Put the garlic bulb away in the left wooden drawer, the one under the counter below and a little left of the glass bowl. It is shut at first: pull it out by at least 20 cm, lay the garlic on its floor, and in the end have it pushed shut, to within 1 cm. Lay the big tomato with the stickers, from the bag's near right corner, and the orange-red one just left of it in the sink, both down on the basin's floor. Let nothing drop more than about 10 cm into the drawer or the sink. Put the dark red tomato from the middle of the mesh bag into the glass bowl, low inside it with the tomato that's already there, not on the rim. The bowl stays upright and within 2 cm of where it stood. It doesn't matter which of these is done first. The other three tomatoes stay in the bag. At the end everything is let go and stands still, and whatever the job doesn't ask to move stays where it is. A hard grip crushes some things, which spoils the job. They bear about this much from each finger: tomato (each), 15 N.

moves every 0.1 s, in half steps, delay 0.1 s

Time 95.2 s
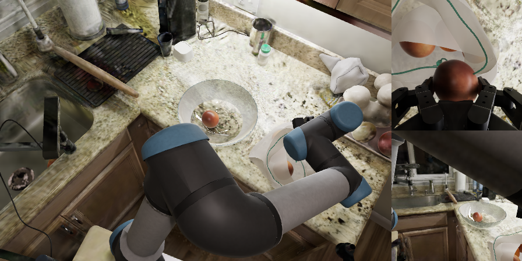C559 R586726372497597525490475596060

R348456617478522507500
R311444633472526508500
R280434638469530505500
R321446608476522503500
R311442599477524499500
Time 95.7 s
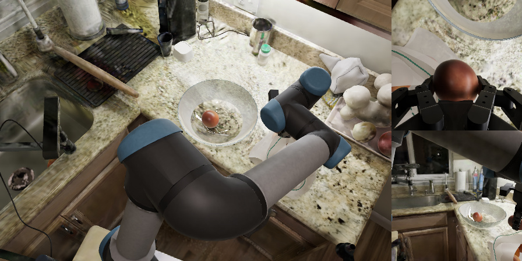C559 R565720388495599514502486599060

R310440588477522496500
R305440581478522495500
R318442568480520493500
R352454550485516493500
R396468532490510494500
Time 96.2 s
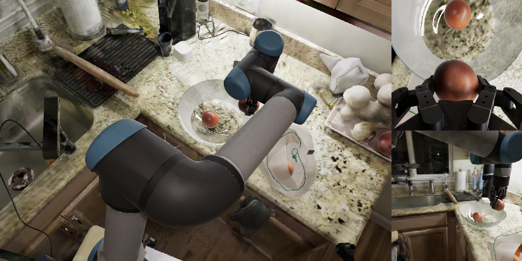C559 R536710402498600502516498599060

R436482519494506495500
R462490510
R476496506
R485498503
R487498502
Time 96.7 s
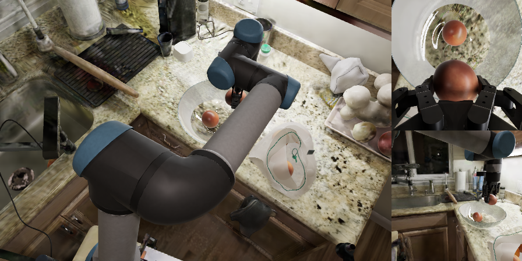C559 R530708404500600500519500598060

R490498502
R493500502
hold
hold
hold
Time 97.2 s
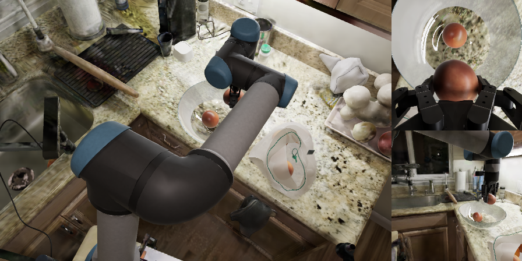C559 R528708405500600500518500598060

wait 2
R504522501
R505576504
R505646504
R500706497
R495732488
R491708482
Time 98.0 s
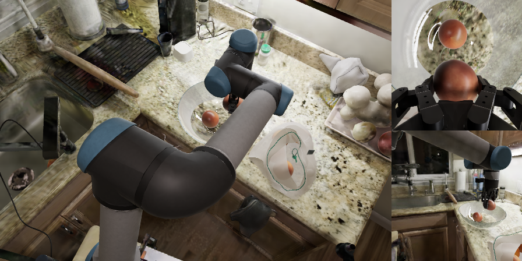C559 R528721405501600500518500598060

R491652482
R492596485
R495556490
R497530492
R498518496
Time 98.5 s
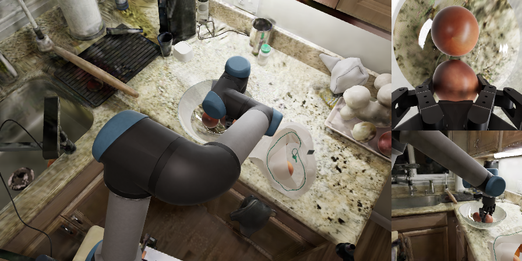C559 R527741404501600500518499598060

R498514496
R498510496
R500506497
hold
hold
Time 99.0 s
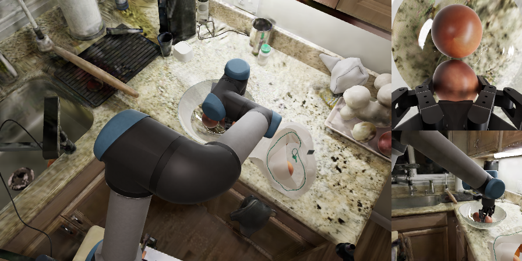C559 R527743403500600500518500598060

hold
hold
R502498501500500500519
R503498500500500500519
R502498501500500500519
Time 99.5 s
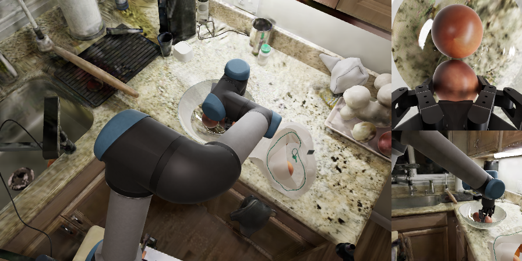C559 R527744403500600500518500598060

R502498501500500500519
R502498501500500500508
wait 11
R502470501
R503400503
R502330501
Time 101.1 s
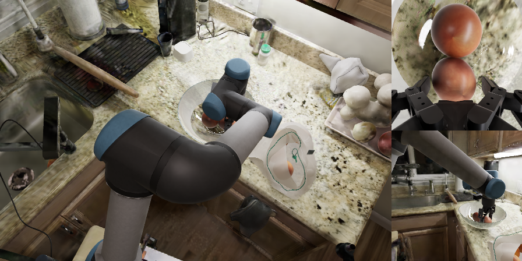C559 R527743403500600500518500598079

R501308498
R500340497
R498390496
R497436497
R498464499
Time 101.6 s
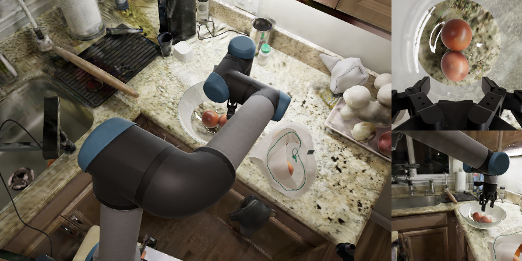C559 R527721403500600499518501598079

R500480500
R500486500
R500490500
R500494500
hold
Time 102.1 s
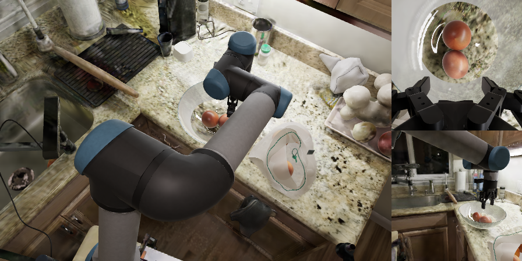C559 R527718403500600499518500598079

hold
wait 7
R503504497500504500500
R513506490500512500500
R531510479500526500500
R551514465500544500500
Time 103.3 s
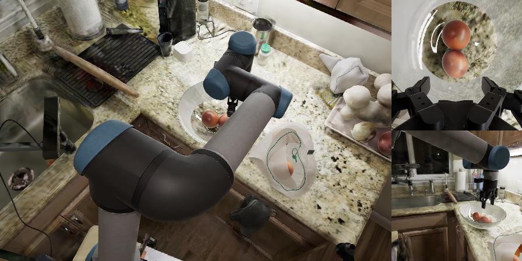C559 R528718403500600500520500598079

R571518448500562500500
R588520433500578500500
R604522418500594500500
R613526404500606500500
R619528394500616500500
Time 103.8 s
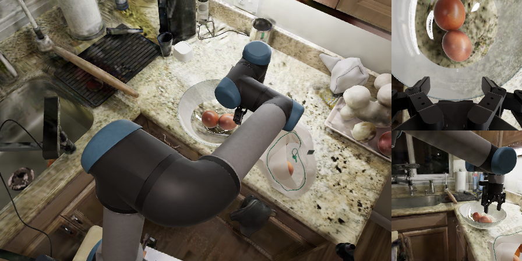C559 R539721395500600500550500586079

R620528384500622500500
R619530376500626500500
R615530372500626500500
R607530371500624500500
R598528373500620500500
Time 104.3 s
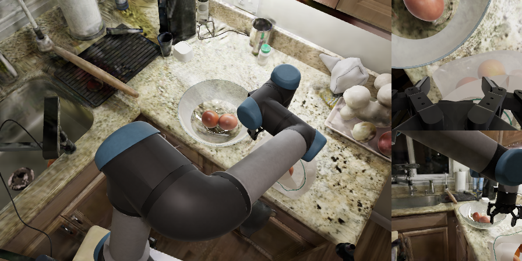C559 R557725378500600499592500540079

R587526380500612500500
R573522389501602498500
R560520404501588498500
R546516421501572498500
R532510441500552500500
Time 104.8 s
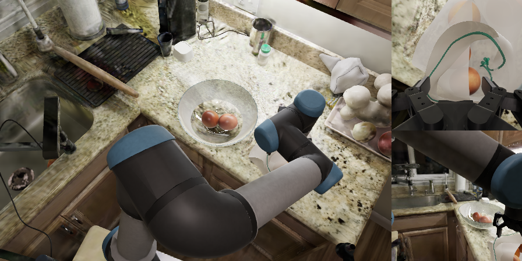C559 R569729361500600500599500485079

R520506462500534500500
R511502478500520500500
R505500488500510500500
R502500494
R501498496
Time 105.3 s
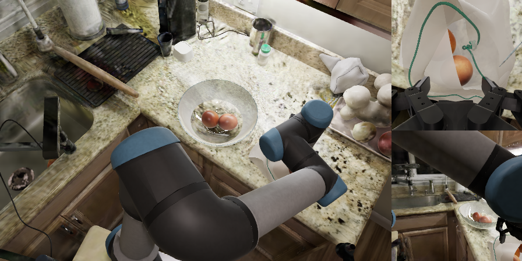C559 R573731356500600500595500467079

hold
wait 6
R499514502
R500526500
R500536500
R502546501
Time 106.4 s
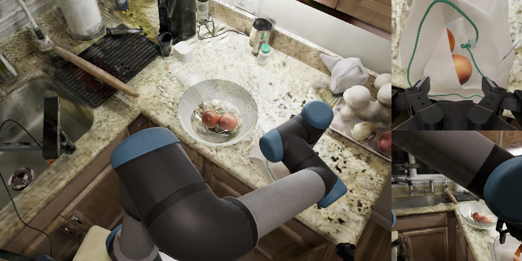C559 R573731355500600500594500467079

R502550501
R502552501
R502554501
R502554501
R500554500
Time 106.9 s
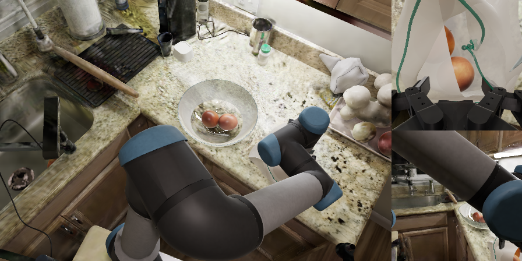C559 R573738355500600500594500467079

R500552500
R500546500
R500540500
R500532500
R500524500
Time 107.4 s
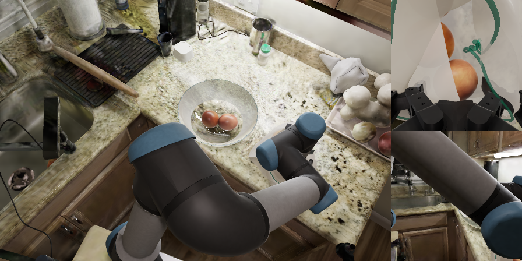C559 R573744355500600500594500467079

R500518500
R500512500
R502510501
R502508501
R502506501500500500486
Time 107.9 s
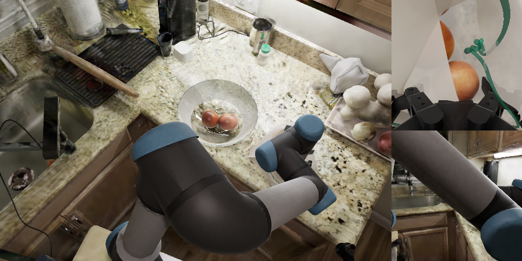C559 R573746355500600500594500467079

R500504500500500500486
R500502500500500500486
hold
hold
hold
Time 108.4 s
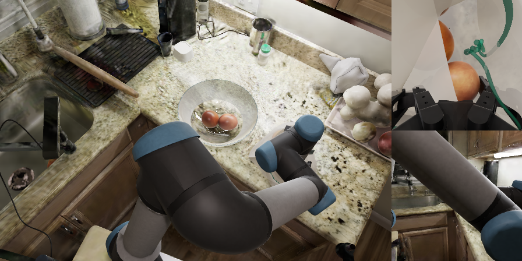C559 R573747355500600500594500467065

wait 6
R500488500
R500476500
R500464500
R502454501
R503448503
R505444504
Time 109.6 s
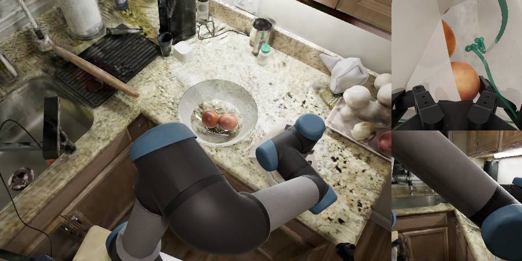C559 R572744355499600499594500467065

R505442504
R505442504
R505440504
R505440504
R505440504
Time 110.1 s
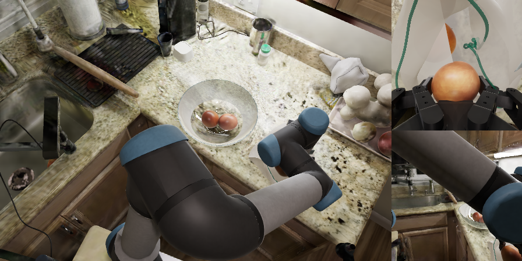C559 R572737355499600499594500467065

R505440504
R505440504
R505440504
R505440504
R505440504
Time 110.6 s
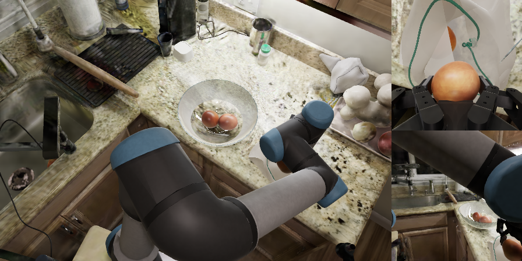C559 R572730355499600499594500467065

R505440504
R505440504
R505440504
R505450504
R505462504
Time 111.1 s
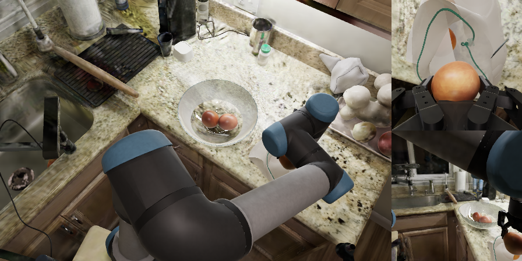C559 R572722355499600499594500467065

R505472504
R505480504
R505486504
R505488504
R503494503
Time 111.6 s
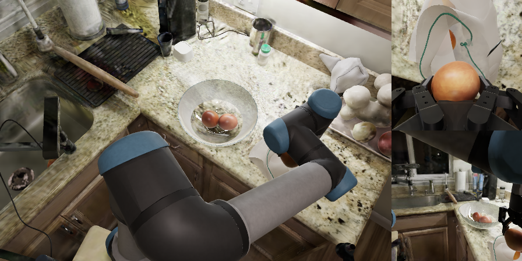C559 R573719355500600499594500467065

hold
hold
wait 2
R495502509500496500500
R479500534499486502500
R455496572499468502500
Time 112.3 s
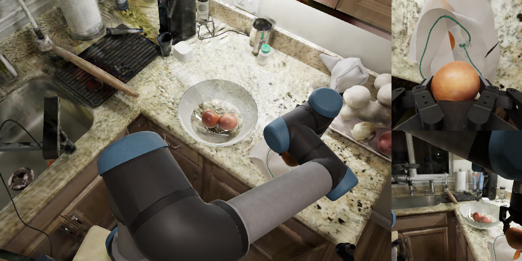C559 R573718356500600500594500467065

R419492620497446503500
R374488669498422506500
R325486711496398507500
R349490674496414505500
R307488696495400506500
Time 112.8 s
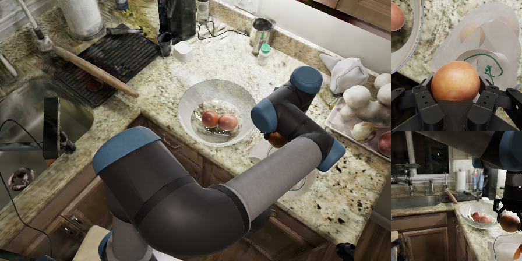C559 R558716377499600499600501501065

R350494643496426505500
R294492668495406506500
R334496627496428505500
R264494654495402506500
R309496616496424505500
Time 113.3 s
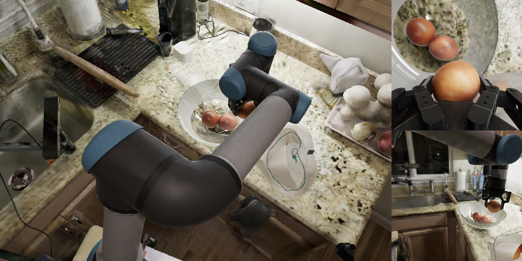C559 R533714400498600496590503543065

R233494638495398506500
R287498602495420506500
R206496614494396508500
R266500584493420505500
R186498585492396506500
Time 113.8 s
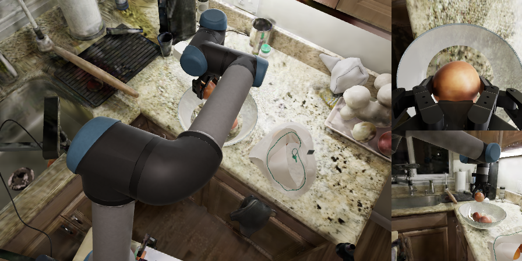C559 R502712417498600494565506576065

R251502558495418503500
R173502550493396505500
R243504530495418503500
R169504515492396506500
R242504504493420505500
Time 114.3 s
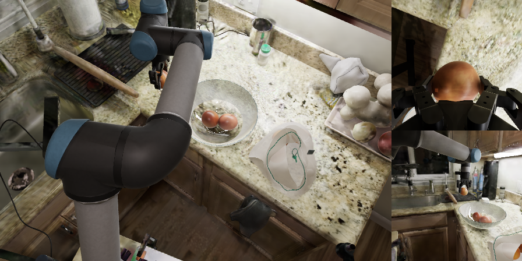C559 R460711427499600490523510597065

R178506480492400506500
R251506477493424505500
R194508452493408505500
R265508455495430503500
R219508429492414503500
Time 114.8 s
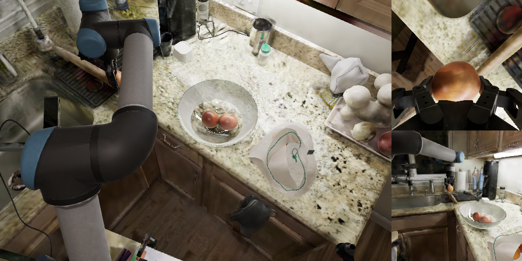C559 R419711426502599488478512597065

R285508438493434502500
R251510413492422503500
R311510428493442502500
R291510409493434502500
R290510398493432502500
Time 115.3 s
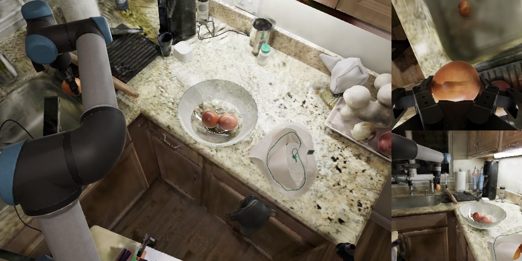C559 R384711416505599486444514582065

R299512394493434502500
R334510408493446502500
R384510433494462500500
R430510456497478500500
R461508475497488500500
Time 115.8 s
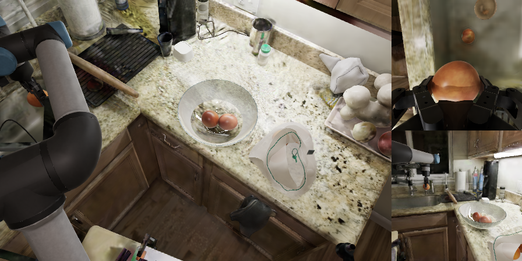C559 R359712404508599485423515562065

R479508485497494500500
R488508490
R491508492
R494508492
R497506495
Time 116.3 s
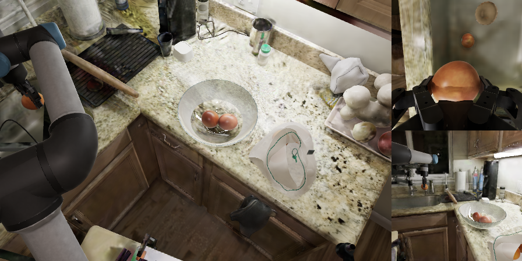C559 R355712402508599485421516559065

R497504497
hold
hold
hold
hold
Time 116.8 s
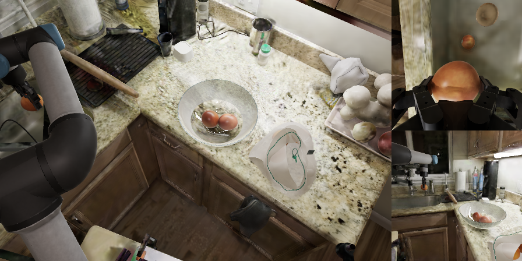C559 R355713401508598484421516559065

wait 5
R500518506
R493576518
R486658532
R482754540
R486726532
R489786525
R494720513
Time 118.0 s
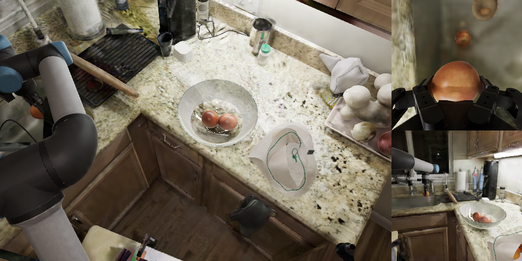C559 R352736405508599485421515559065

R502772501
R505710497
R511756483
R519776469
R519724472
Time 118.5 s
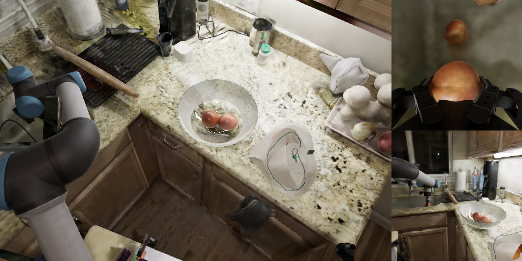C559 R352771406508599485421515559065

R523718464
R521670466
R518622473
R514578480
R509544487
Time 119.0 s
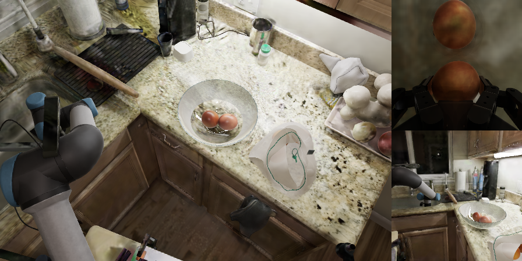C559 R354800402508599485421515559065

R506524492
R505514494
R504510495
R504508495
R504504498
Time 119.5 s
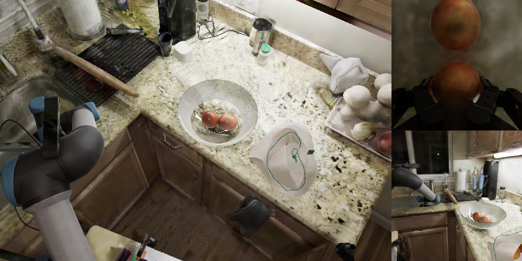C559 R355804401508598485421516559065

hold
hold
hold
hold
R502498501500500500520
R502498501500500500520
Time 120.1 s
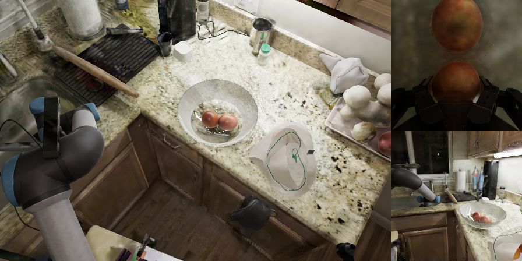C559 R355805401508598484421516559065

R502498501500500500520
R502498501500500500520
R502498501500500500509
hold
hold
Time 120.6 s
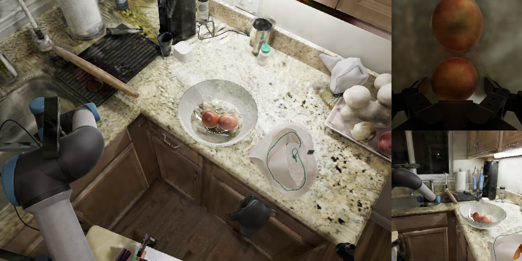C559 R355805401508598484421516559085

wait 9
R495468506
R490386518
R485272527
R484286525
R489198519
R492264512
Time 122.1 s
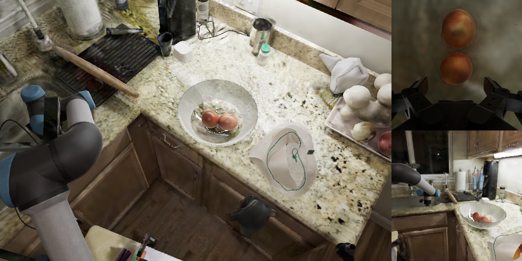C559 R354786403508598484421516559085

R500206497
R502274494
R510246479
R512278476
R510332479
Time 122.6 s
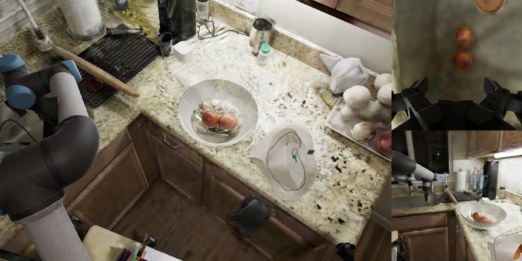C559 R354744403508598484421516559085

R507388485
R502438491
R500468497
R498484499
R499492502
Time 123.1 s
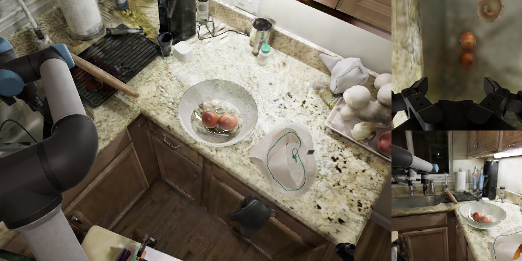C559 R355731401508598484421516559085

R499494502
hold
hold
hold
hold
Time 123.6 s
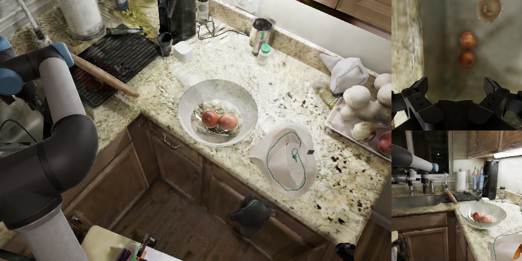C559 R355730401508598484421516559085

hold
hold
hold
hold
hold
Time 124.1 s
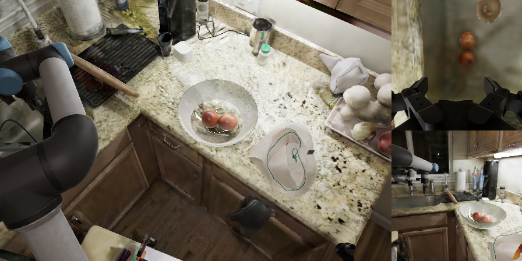C559 R355730401508598484421516559085

hold
hold
hold
hold
hold
